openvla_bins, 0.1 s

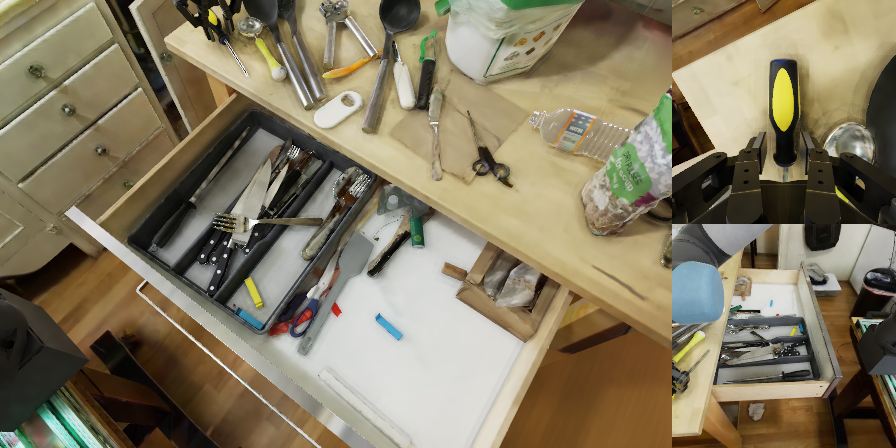R -233 -390 857, 0 45 89, 87 -43 22, 31. Camera 833, 0 -45 -89

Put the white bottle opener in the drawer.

128 126 124 128 128 128 92
